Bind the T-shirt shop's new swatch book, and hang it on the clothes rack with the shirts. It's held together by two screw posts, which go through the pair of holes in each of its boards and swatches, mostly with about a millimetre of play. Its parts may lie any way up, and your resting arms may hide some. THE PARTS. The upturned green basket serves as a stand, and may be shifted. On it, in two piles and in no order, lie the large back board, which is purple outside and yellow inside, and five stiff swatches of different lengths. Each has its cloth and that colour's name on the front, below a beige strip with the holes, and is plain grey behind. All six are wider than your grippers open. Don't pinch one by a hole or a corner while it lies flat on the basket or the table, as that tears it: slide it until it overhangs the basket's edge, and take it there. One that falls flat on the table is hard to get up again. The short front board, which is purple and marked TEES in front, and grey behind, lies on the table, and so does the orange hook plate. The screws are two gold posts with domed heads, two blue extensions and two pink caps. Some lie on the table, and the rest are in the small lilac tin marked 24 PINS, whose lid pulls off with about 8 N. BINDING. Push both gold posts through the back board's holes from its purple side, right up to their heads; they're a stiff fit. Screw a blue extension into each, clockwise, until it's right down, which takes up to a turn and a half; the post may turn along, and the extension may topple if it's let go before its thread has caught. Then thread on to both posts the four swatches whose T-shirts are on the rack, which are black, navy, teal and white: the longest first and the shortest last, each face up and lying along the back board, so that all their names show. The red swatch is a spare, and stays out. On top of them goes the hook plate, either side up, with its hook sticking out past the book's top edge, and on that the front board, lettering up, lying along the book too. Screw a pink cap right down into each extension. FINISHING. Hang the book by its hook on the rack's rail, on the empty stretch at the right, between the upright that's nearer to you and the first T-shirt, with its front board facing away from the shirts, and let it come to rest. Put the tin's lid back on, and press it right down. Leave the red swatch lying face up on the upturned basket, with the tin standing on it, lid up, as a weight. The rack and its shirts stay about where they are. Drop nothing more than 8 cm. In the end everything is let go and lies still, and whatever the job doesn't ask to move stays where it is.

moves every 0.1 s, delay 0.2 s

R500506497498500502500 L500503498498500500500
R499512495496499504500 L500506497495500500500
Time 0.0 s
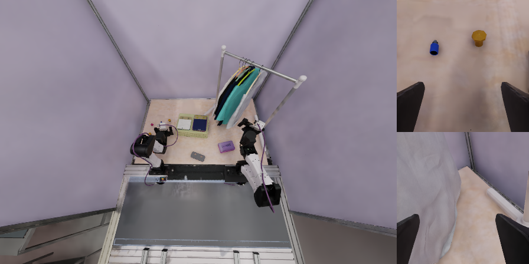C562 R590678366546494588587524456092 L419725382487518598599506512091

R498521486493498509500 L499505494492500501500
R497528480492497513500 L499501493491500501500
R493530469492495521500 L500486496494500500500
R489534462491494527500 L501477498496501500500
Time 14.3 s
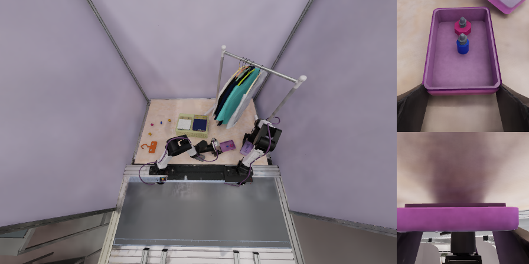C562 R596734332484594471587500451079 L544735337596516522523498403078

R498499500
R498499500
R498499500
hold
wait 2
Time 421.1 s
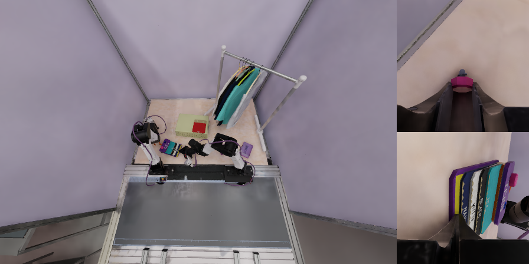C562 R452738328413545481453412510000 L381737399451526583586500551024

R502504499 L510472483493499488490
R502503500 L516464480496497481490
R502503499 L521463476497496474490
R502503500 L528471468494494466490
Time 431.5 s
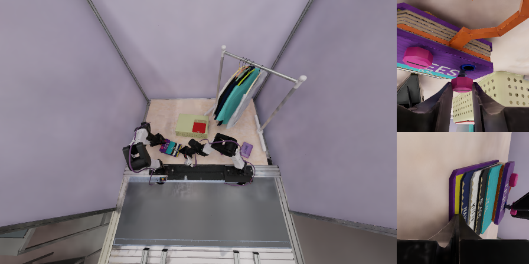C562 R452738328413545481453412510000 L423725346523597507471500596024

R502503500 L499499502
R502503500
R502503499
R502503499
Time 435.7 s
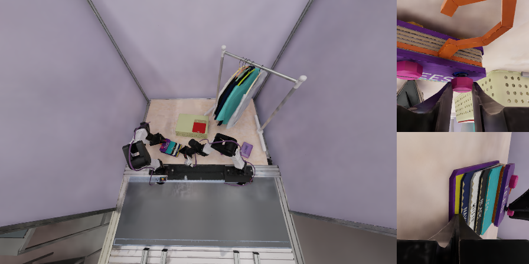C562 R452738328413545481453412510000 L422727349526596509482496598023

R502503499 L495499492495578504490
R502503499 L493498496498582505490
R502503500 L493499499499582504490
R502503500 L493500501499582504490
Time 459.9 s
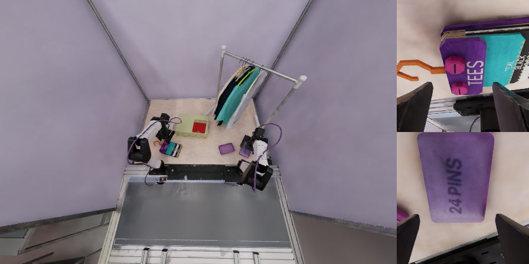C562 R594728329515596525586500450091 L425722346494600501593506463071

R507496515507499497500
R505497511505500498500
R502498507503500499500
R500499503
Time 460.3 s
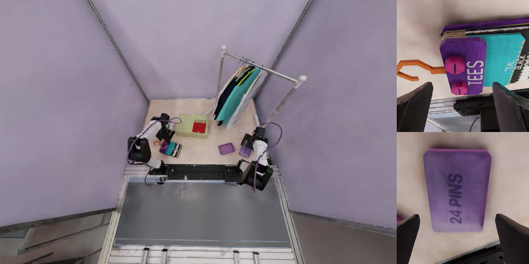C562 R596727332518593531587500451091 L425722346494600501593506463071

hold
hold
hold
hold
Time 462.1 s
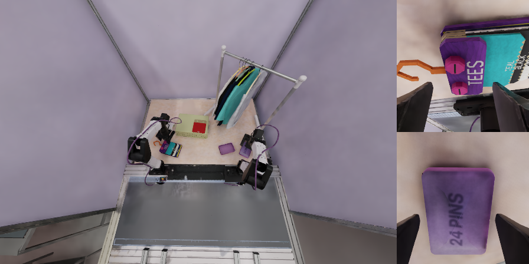C562 R597733336520591537587500451091 L425722346494600501593506463072

R495519490496501502500
R494520489496501502500
R495518490496501502500
R496514491496501502500
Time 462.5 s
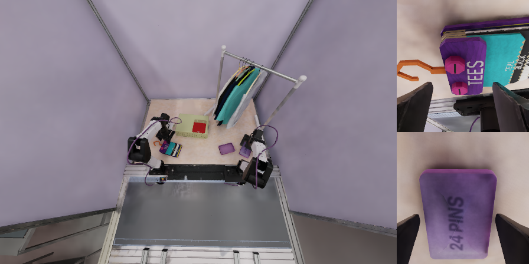C562 R597735335520591536587500450091 L425722346494600501593506463072

R496512493497501501500
R496511493
R496511493
R496511492497501501500
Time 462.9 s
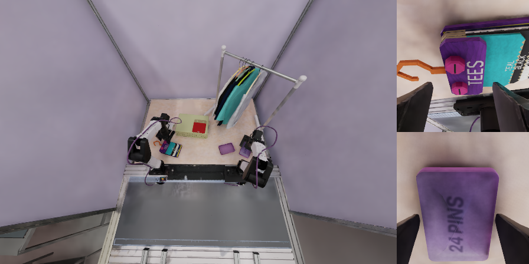C562 R597736335520592535587500450091 L425722346494600501593506463072

R497509492497500501500
R498505496498500501469
R499502498499500500469
R500501499500500500478
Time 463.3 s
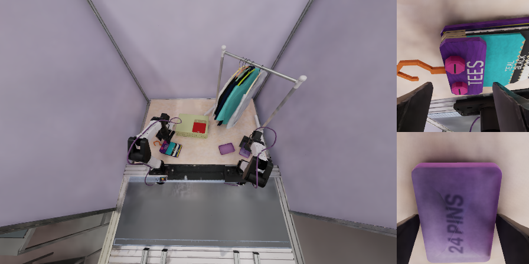C562 R596739333519592533586500449087 L425722346494600501593506463072

R500501499500500500481
R500501499500500500481
R500501499500500500481
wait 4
R497497493497500501490
R494494487494500503490
R492481484493500503490
R492468482492501503490
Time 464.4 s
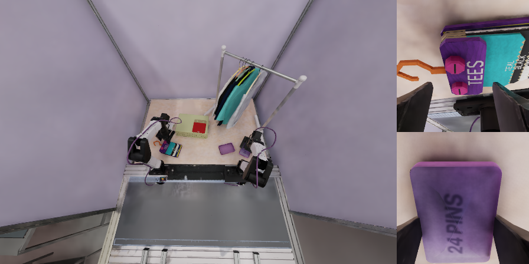C562 R596739333519593533586500449079 L425722346494600501593506463072

R487452483498511501490
R483440486505521498490
R469440486510529500490
R459445484511535504490
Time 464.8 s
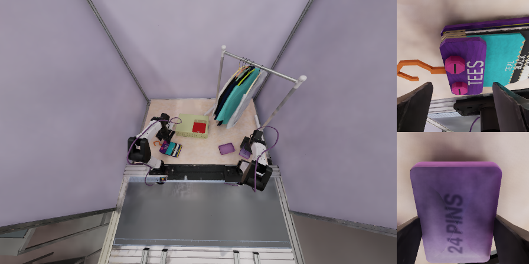C562 R593731329519594530584500447079 L425722346494600501593506463072

R457462483507536508490
R459474482503537510490
R465487484500536509490
R467492488501535506490
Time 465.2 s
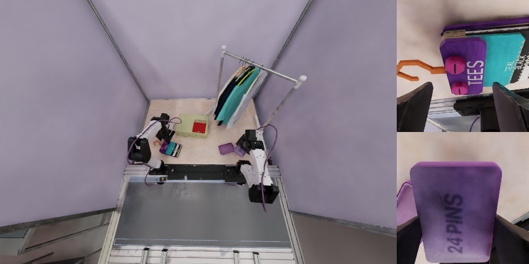C562 R579717328522590538572511432079 L425722346494600501593506463072

R469502490498530501490
R471509491495527498490
R480514494494523495490
R488515497494520493490
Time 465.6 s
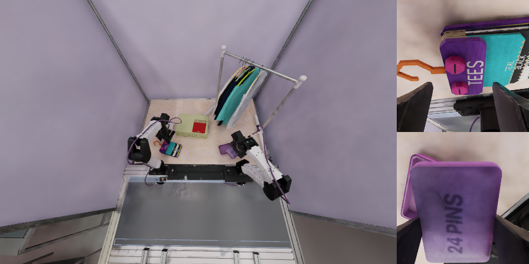C562 R565719324523593530556512418079 L425722346494600501593506463072

R496510498496515493490
R500506499497510494490
R503499500500506496490
R505497499500504497490
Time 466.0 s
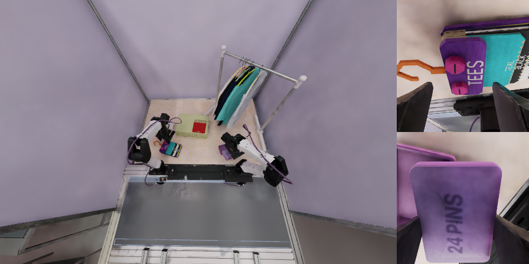C562 R560725322532593516543501410079 L425722346494600501593506463072

R505495498500502497490
R505495498499501496490
R506495497499501496490
R506495497499500496490
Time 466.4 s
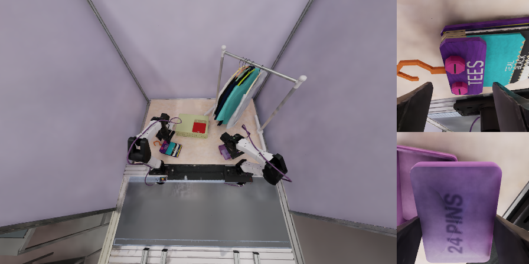C562 R559726323532593516540502408079 L425722346494600501593506463072

R506495498499500496490
R505495498499500497490
R503496499
R501496500
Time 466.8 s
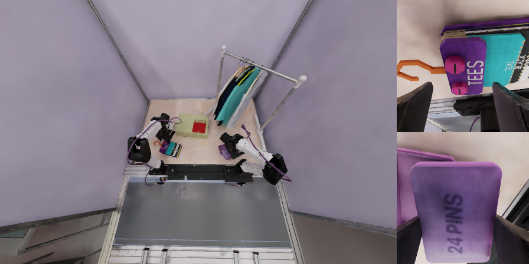C562 R560726322534593515539501408079 L425722346494600501593506463072

R499497501
R499498501
hold
hold
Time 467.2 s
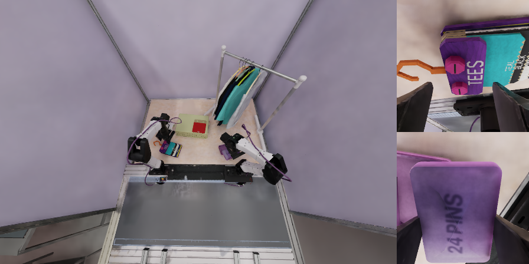C562 R561725322536592515539500408079 L425722346494600501593506463072

hold
R496502507502502501490
R493503513504504502490
R488506522506508501490
R484508531509511501490
R482509534509512501490
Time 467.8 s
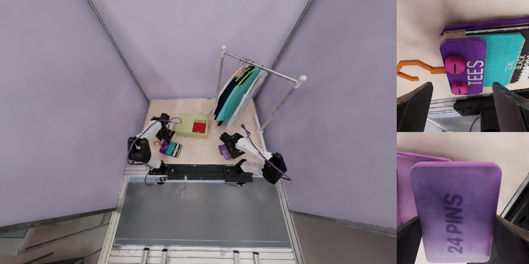C562 R560725323536592514538499407079 L425722346494600501593506463072

R482510535509512501490
R487509526508509501490
R491509517506506502490
R496509508504503501490
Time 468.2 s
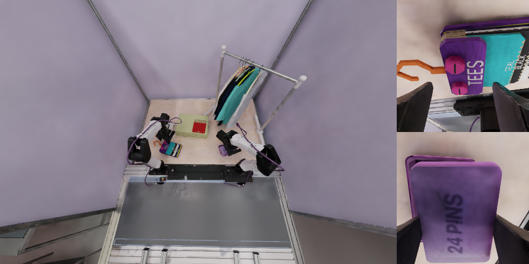C562 R556728330540591514528502404079 L425722346494600501593506463072

R499509504503502501490
R501508501
R502507499
R503507498
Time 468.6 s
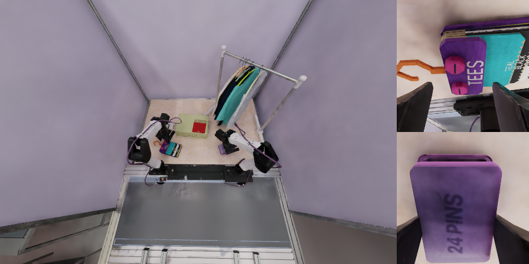C562 R555730333540590516525506403079 L425722346494600501593506463072

R503507497
R503507499
R504507500
R505506502
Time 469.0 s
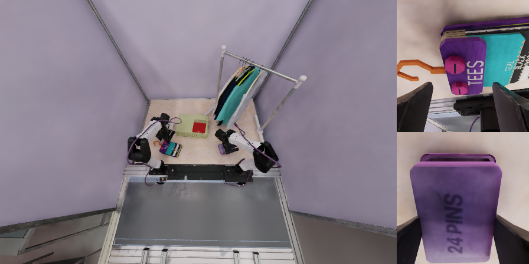C562 R554730334539590516524507403079 L425722346494600501593506463072

R505506504
R506506503499499500490
R506506503
R505507501496498501490
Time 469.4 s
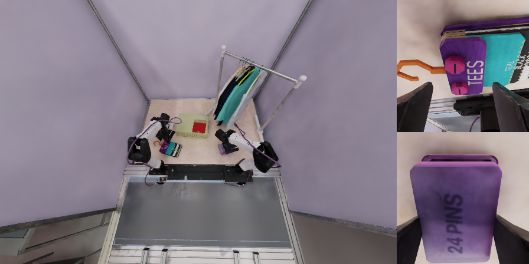C562 R555731334539590517523508403079 L425722346494600501593506463072

R503508500493498502490
R502510499492498503490
R499511499493498504490
R496512497495498505490
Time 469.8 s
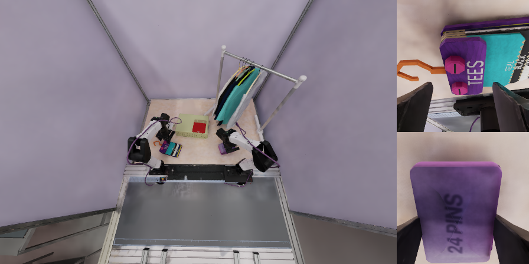C562 R556731336540590515523506403079 L425722346494600501593506463072

R494514495495499504490
R495516494495499504490
R495518492494499503490
R496517492495500504490
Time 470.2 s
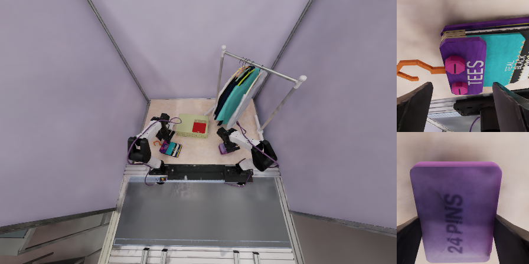C562 R557732336540591513524504403079 L425722346494600501593506463072

R495517492495500504490
R496516493495500504490
R496517492495500504490
R496517493495500504490
R495516493495500504490
R496517492495500504490
R495516493495500504490
R496516493495500504490
R496517493495500504490
R496516493495500504490
R495516493495500504490
R495516493495500504490
R495516493495500504490
R496516493495500504490
R498511491494500503490
R500507489493500502490
R499501491494500503490
R498497494494500503490
R497496494495500504490
R496495494496499504490
R494496494497499504490
R493496493497499503490
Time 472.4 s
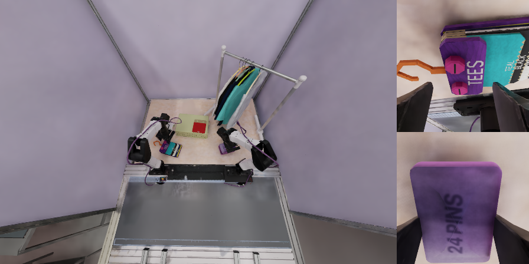C562 R557732336540591511523502403079 L425722346494600501593506463072

R494496494497499503490
R494496495498499504490
R494498497499500504490
R493500498499500504490
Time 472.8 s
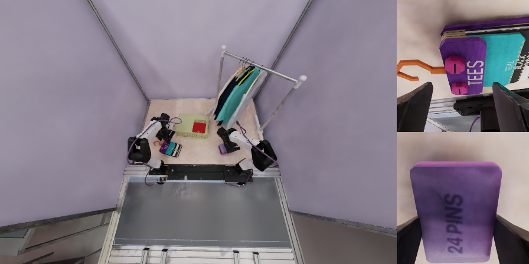C562 R557731334540591510524500403079 L425722346494600501593506463072

R493501498499500504490
R493502498499500504490
R494503498499500504490
R494504498499500504490
R494505498499500504490
R494506497499500504490
R495507496498500504490
R496508494498500503490
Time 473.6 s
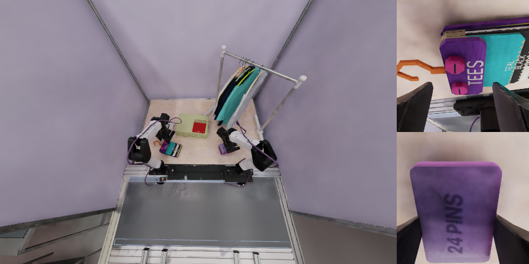C562 R557731335539591511524501403079 L425722346494600501593506463072

R497508493497500503490
R497507493497500503490
R497507493497500503490
R497507493497500503490
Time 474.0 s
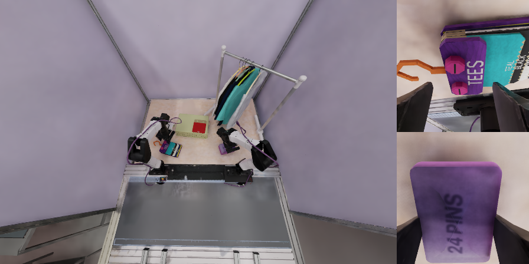C562 R556732335539591512524502403079 L425722346494600501593506463072

R497507493497500502490
R497507493497500502490
R497507493497500502490
R498507493497500502490
R498506493497500502490
R498506492496500502490
R498506492496500502490
R498506492497500502490
R498506493497500502490
R499505493495500502490
R499504492493499503490
R499503494493500504490
R499501496492500504490
R499501497493500504490
R498500497494499503490
R497500495494499503490
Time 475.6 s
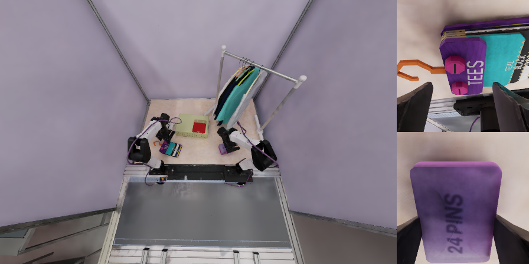C562 R557732335537592509523500403079 L425722346494600501593506463072

R496500493495499503490
R496500493495499503490
R496501492495499503490
R496501491495499503490
R496501490495499503490
R496501490495499503490
R496501490495499502490
R496502491496499502490
R496503492498500502490
R497504492499500501490
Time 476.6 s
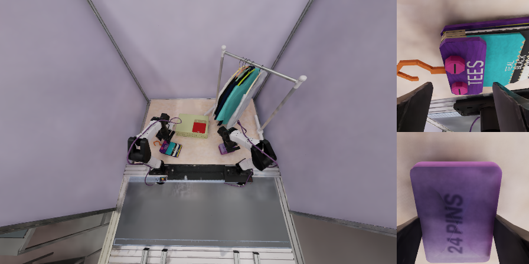C562 R557732335537593509523500403079 L425722346494600501593506463072

R498505493500500500490
R499506493
R500506494501501499490
R501504496
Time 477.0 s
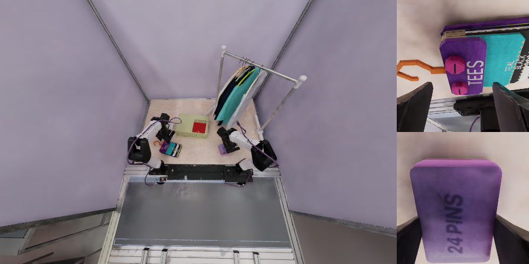C562 R556732334536593509525500403079 L425722346494600501593506463072

R501502497
R502502498
R502502498
R502502498
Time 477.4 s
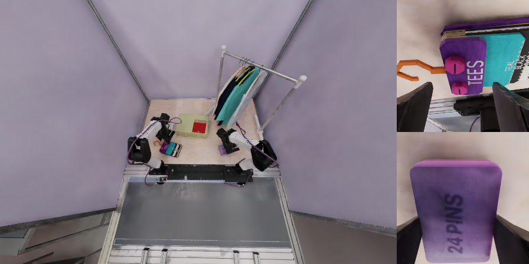C562 R555733333536593509524500403079 L425722346494600501593506463072

R502502498
R502501498
R502501498
R501501498
R502501498
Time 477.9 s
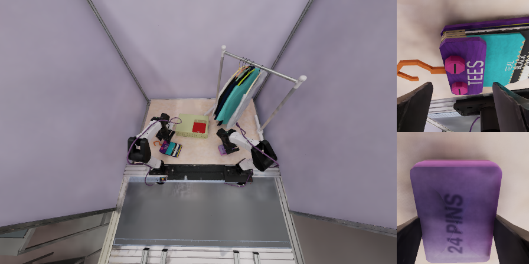C562 R555733333536593510524501403079 L425722346494600501593506463072

R502501498
R501501498
R501501498
R500503499
R499506500500500500490
R499508499
R498510498
R499512497
R499514496
R499513497
R499513497
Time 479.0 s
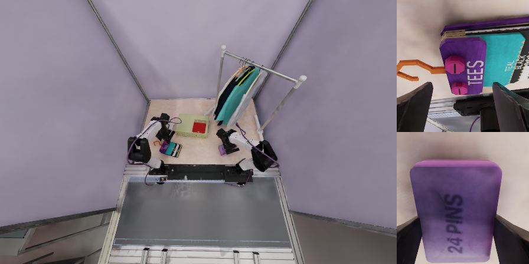C562 R555733333537592511524502403079 L425722346494600501593506463072

R498512497
R498512497
R498512497
R498512497
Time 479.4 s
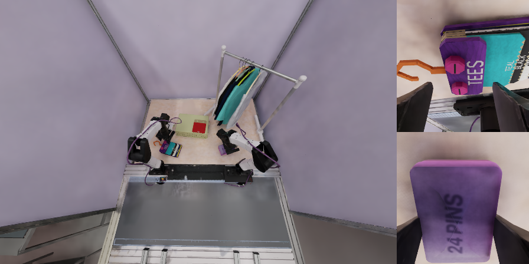C562 R555733333537592512524503403079 L425722346494600501593506463072

R498512497
R498512497
R498512498
R498512498
R498512497
R498511498
R498511498
R498512498
R498512498
R501506492496500499490
R504501487494501497490
R503492487494501498490
R502485486493500497490
R497476487494497498490
R490468495498494499490
R471461501502482501490
R456458501504470502490
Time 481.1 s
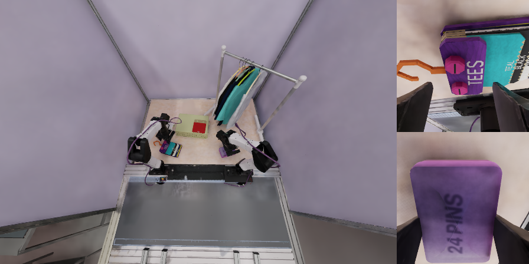C562 R556732327539592505525494403079 L425722346494600501593506463072

R443458498504460502490
R439459496504456502490
R438461505503458500490
R439463515503461499490
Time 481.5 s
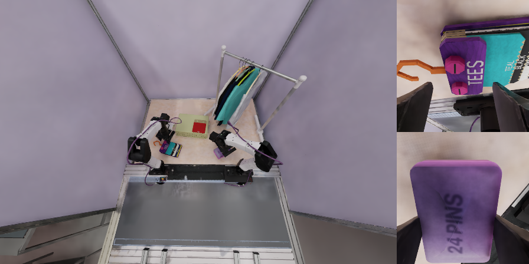C562 R542722325533593517552497415079 L425722346494600501593506463072

R437463528503465499490
R436463535504466499490
R438464541505467500490
R440465545506467500490
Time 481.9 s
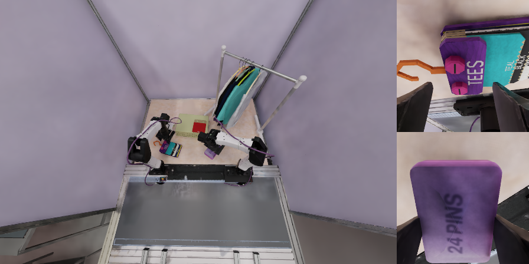C562 R521714327523594525579497439079 L425722346494600501593506463072

R452471555506470500490
R461476565506473500490
R474482573506478500490
R481484579506481500490
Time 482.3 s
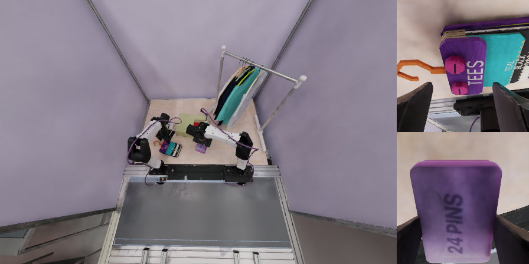C562 R502708337514594530593498464079 L425722346494600501593506463072

R485485569505484501490
R485485560505485502490
R489485543505488502490
R490484532505490502490
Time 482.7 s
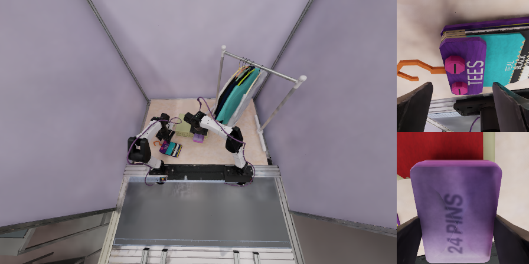C562 R497708358511594532597497476079 L425722346494600501593506463072

R493484522505493502490
R495484518505496503490
R497485516506497503490
R498485515506498503490
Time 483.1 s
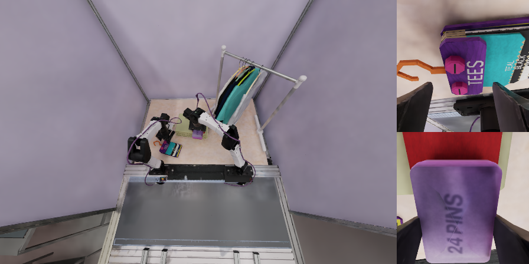C562 R495708364509594532599497484079 L425722346494600501593506463072

R497485515506498503490
R497485516506499504490
R496486514506499503490
R498490512505500503490
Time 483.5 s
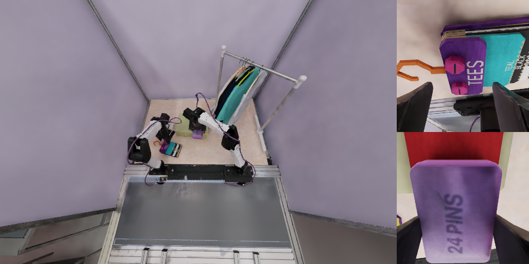C562 R495707364508594533599497486079 L425722346494600501593506463072

R498494508504500502490
R499498505
R499498503
R499498502
